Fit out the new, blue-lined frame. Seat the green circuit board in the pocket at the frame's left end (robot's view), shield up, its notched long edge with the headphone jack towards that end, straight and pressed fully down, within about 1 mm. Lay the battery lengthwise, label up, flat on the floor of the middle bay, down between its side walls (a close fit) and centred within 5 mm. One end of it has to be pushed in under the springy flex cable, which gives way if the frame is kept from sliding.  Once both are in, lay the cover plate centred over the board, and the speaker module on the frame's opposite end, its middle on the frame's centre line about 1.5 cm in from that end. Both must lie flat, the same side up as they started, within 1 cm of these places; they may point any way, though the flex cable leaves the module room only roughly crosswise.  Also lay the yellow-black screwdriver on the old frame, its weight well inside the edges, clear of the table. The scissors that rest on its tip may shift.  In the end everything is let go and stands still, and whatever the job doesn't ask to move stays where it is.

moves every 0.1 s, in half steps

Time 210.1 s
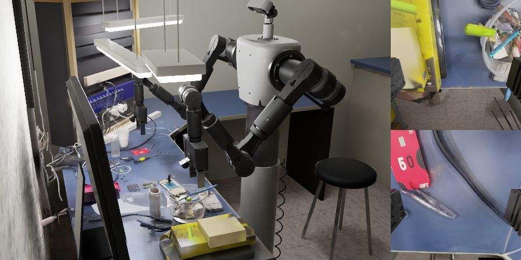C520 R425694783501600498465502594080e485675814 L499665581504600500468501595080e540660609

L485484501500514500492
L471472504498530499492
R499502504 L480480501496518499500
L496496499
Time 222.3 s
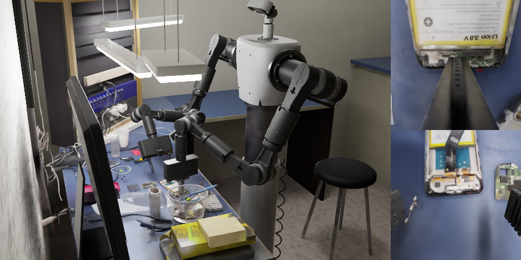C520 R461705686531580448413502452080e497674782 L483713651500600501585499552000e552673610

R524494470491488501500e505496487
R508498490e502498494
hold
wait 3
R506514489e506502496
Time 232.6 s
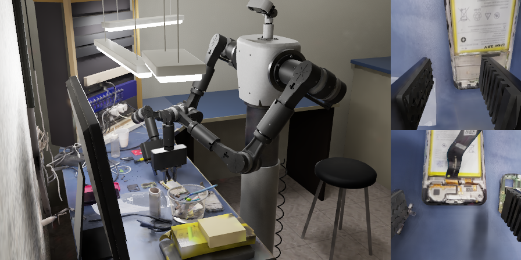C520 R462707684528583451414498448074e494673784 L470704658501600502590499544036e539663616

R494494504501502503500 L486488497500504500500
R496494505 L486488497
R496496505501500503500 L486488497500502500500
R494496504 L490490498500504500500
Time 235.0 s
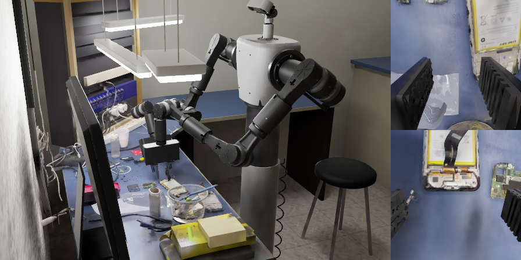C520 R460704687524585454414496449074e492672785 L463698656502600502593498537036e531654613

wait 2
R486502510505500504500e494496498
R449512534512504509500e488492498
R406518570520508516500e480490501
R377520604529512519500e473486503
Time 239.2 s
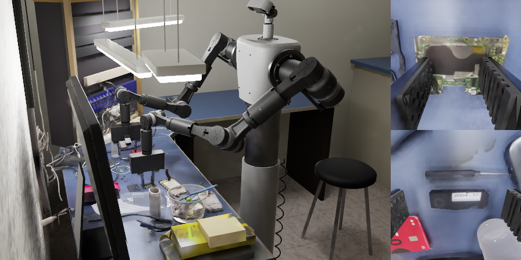C520 R413707741500600500406500466074e480665787 L446715670499600501592500539036e522643628

L502504522
L501502520
L501500520
L505512532e502502530
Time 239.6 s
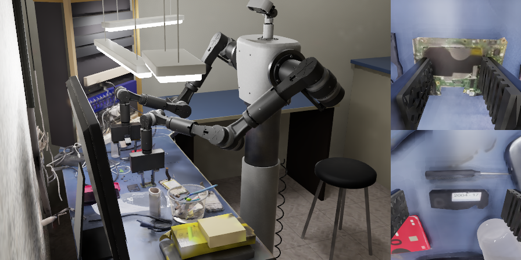C520 R413707741500600500406500466074e480665787 L446715673500600501592500539036e522643631

L499500525
L501502522
L499500519
L501504513e500498513
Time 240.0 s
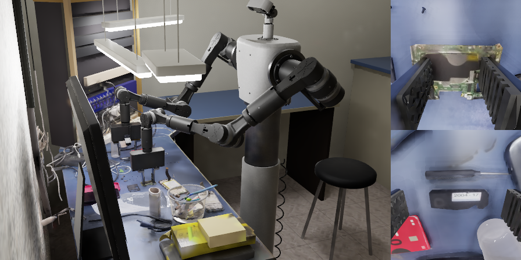C520 R413707741500600500406500466074e480665787 L446715677500600501592500539036e521642635

L501500513
L500502513
L500500513
L501496515
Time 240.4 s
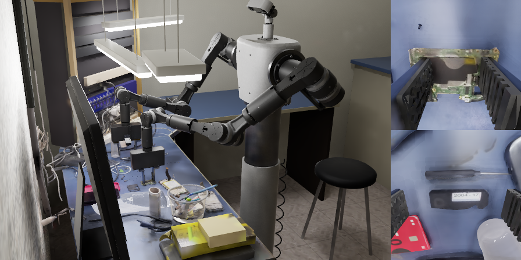C520 R413707741500600500406500466074e480665787 L446715680500600501592500539036e521641637

L501486503
L495478507499500502536
L493476512499500502536
L495486507500500500519
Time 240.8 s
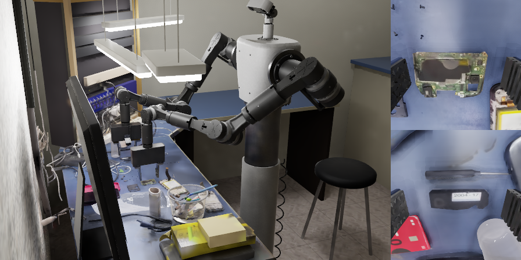C520 R413707741500600500406500466074e480665787 L446711682500600501592499539071e520640637

L496494500
hold
L500500500
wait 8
L498510499506500502500e506510489
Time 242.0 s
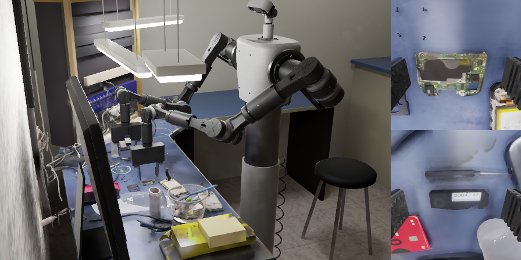C520 R413707741500600500406500466074e480665787 L445711682499600502592500539072e520639637

L496528494513500505500e515532471
L498532489513500505500e519536466
L502520490506498502500e511520481
L501506496
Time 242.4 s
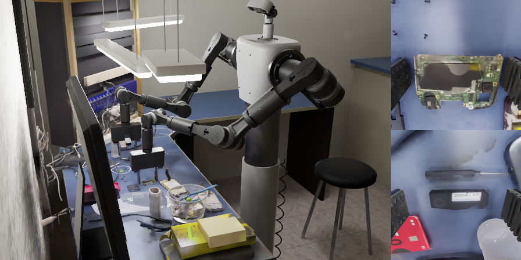C520 R413707741500600500406500466074e480665787 L444715680497600508592500539072e522644632

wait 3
L501500498
hold
L500502500
L501506498
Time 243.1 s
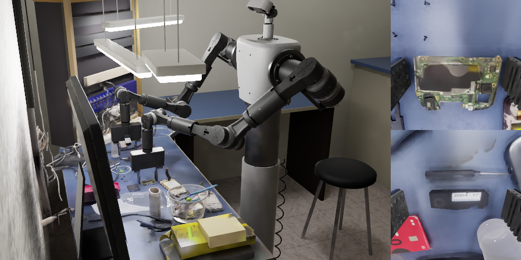C520 R413707741500600500406500466074e480665787 L444715681496600509592500539072e522644632

L501504498
L500504500
L500504500
L500500500
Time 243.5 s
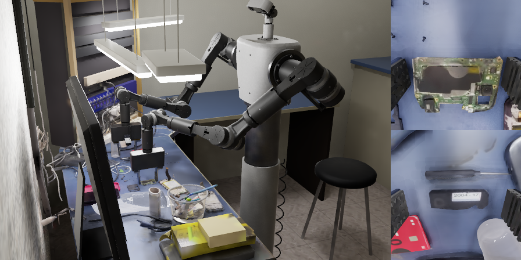C520 R413707741500600500406500466074e480665787 L444715681496600509592500539072e522644632

hold
L501500498
L501498498
hold
L501500498500500500480
L501500498500500500480
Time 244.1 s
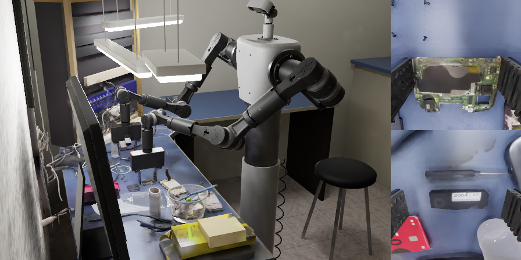C520 R413707741500600500406500466074e480665787 L444715681496600509592500539063e522644632

L500500500500500500490
L500500500500500500490
L500500500500500500490
L500488500
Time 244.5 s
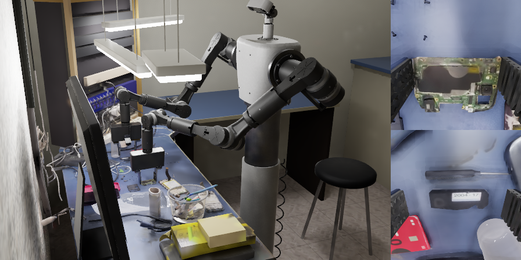C520 R413707741500600500406500466074e480665787 L444715681497600509592500539063e522644632

L500476500
L514452492
L526430482503500497490
L530428477
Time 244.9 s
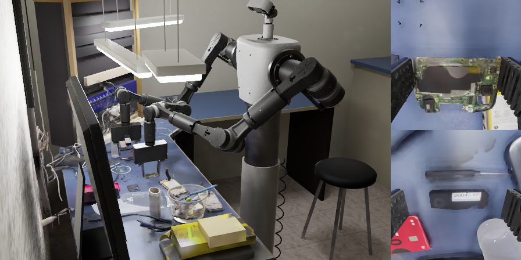C520 R413707741500600500406500466074e480665787 L449704679499600510592497539063e523644627

L528428476503498497490
L528426476
L528424476503498499490
L516458487
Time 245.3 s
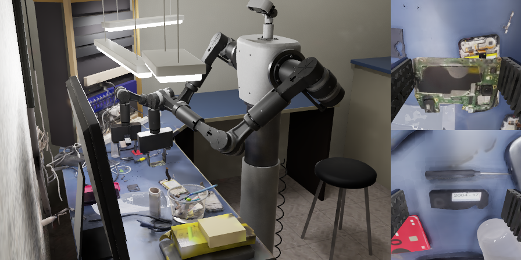C520 R413707741500600500406500466074e480665787 L456690674501599512591495540063e523645621

L500490496
hold
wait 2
L507508494e507510498
L529534479497494501490e532546488
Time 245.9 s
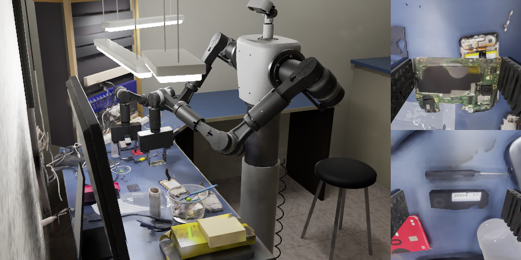C520 R413707741500600500406500466074e480665787 L457690673500599511591496541063e526647620

L557562461497488503490e563584479
L580578451499484504490e591606474
L590578446499482502490e603604476
L586564453499484502490e594586481
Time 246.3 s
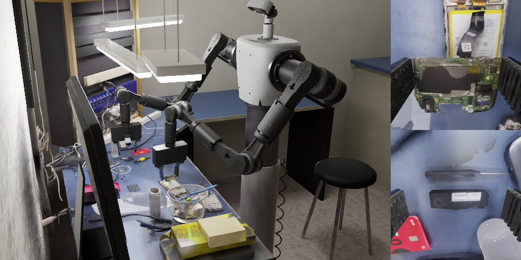C520 R413707741500600500406500466074e480665787 L471703662495599509586500552063e541665615

L560540471500490500490e564554489
L528518489e527520497
L507506498
hold
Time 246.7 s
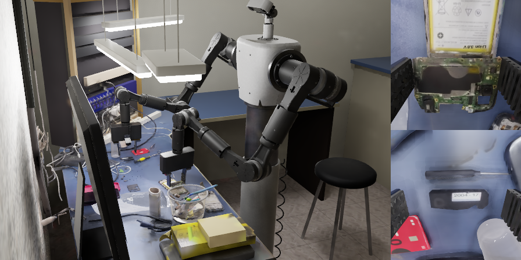C520 R413707741500600500406500466074e480665787 L477707659495600509584500554063e548671614

hold
hold
hold
L504512500e507506498
L512534496e521514495
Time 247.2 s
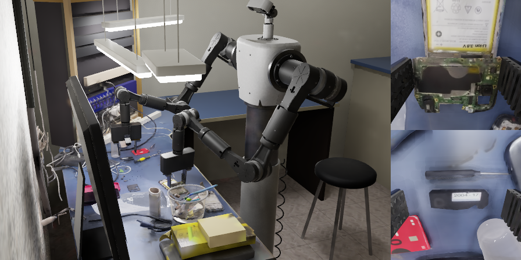C520 R413707741500600500406500466074e480665787 L477709659495600509584500555063e549672614

L515538495498498499490e524516494
L512520496e512508496
L504504500
hold
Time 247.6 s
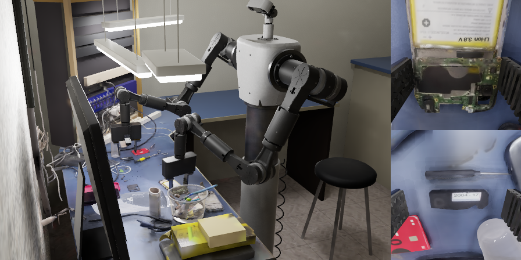C520 R413707741500600500406500466074e480665787 L479713658495600508583500555063e551673613

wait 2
L497500501e500500500
L493496502e496496500
L493494502e493496502
L496496500e497498501
hold
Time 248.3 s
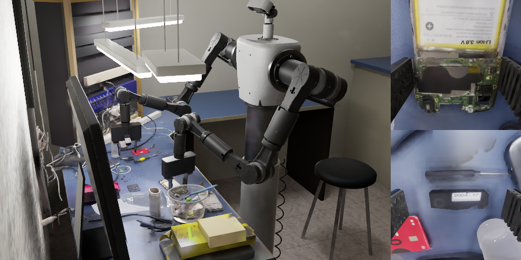C520 R413707741500600500406500466074e480665787 L479712659495600507583500555063e551673613

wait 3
L500504500e503502499
L503516499e508506496
L505518498e510506495
L505510498e508504496
L501504498
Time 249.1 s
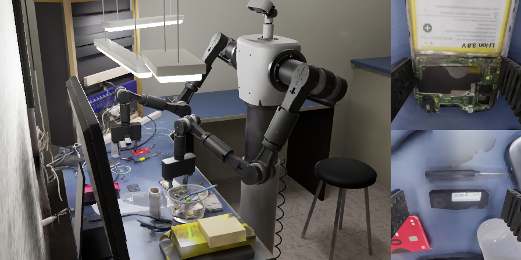C520 R413707741500600500406500466074e480665787 L478714659495600508583500556063e552673613

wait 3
L502498501
L502496501
L500498500500500500514
L500498500500500500509
L501484498
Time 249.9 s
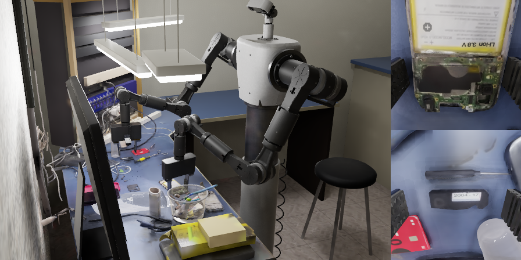C520 R413707741500600500406500466074e480665787 L479714659495600508583500555073e551673613

L501470498
L497480501
L497494501
hold
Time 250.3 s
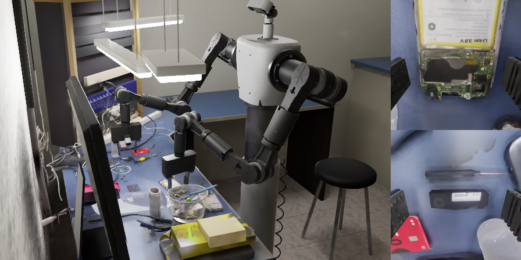C520 R413707741500600500406500466074e480665787 L479710658495600508583500555072e550673613

hold
L501498498500500500464
L501496496500500500464
L501498498500500500481
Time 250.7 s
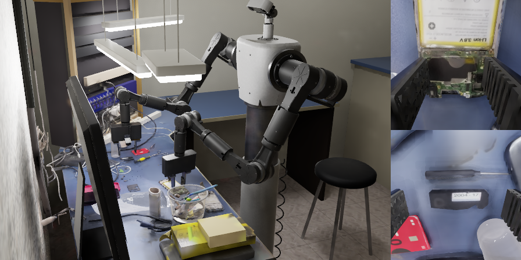C520 R413707741500600500406500466074e480665787 L479710658495600508583500555040e550673613

L500500500500500500495
hold
hold
hold
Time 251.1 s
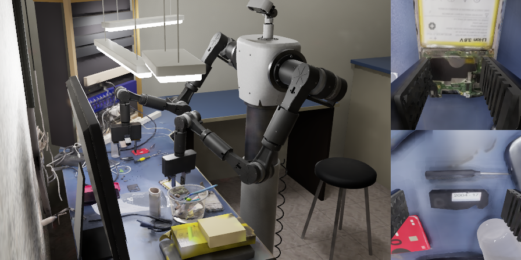C520 R413707741500600500406500466074e480665787 L479710658495600508583500555037e550672613

L501508496497500497500e497498501
L503524491488500491500e491494507
L503526491486500493500e488494510
L501512498492500497500e494496504
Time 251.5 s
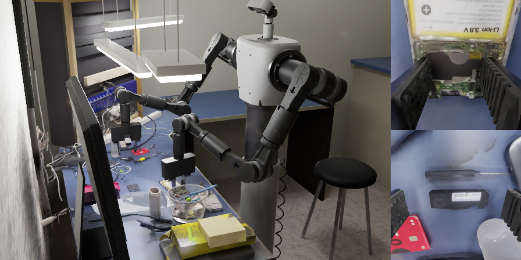C520 R413707741500600500406500466074e480665787 L480714657499600501583500555037e549672614

hold
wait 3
L500492500
L500484500
L468462507507512498519
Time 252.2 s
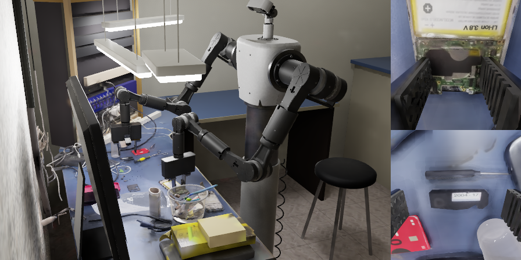C520 R413707741500600500406500466074e480665787 L479712657501600501584499554044e547670614

L435444514513526499519
L420434515513528500506
L420434515513528500500
L419434517513528500500
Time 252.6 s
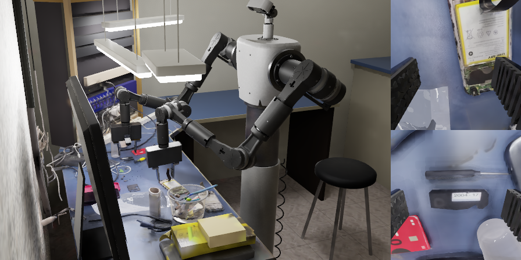C520 R413707741500600500406500466074e480665787 L464699661503599511594493533056e534657615

L420434515513526500500
L452458508506514500500e456438492
L485484501e482472485
L496496494
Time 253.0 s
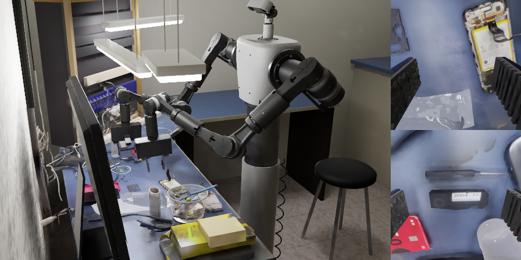C520 R413707741500600500406500466074e480665787 L456692663505599516597492523056e526647615

hold
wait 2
L494506504e498498499
L477520517506498502500e490488503
L453534530509498503500e482476508
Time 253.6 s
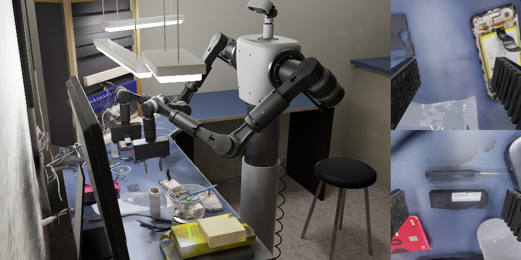C520 R413707741500600500406500466074e480665787 L452696665503598518597492525056e524645615

L438546530509496503500e474462514
L429550525511492506500e473456516
L426548511507490509500e474456514
L430542498505488510500e477458515
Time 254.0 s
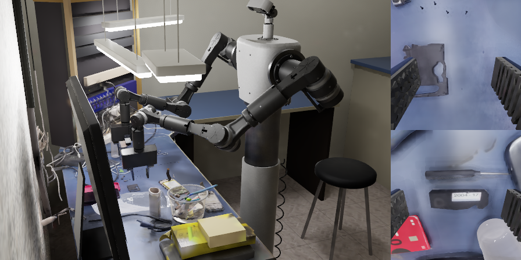C520 R413707741500600500406500466074e480665787 L436706670496596526595496530056e519637618

L444530490503490510500e483466511
L466518489500492504500e488478508
L488504493e496490505
hold
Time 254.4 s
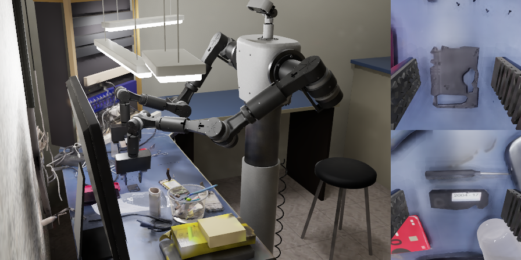C520 R413707741500600500406500466074e480665787 L430710668492596526594499535056e517632620

hold
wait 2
L498510499496500499500e496494511
L497528497491500497500e488482538
L499530497489500496500e489480543
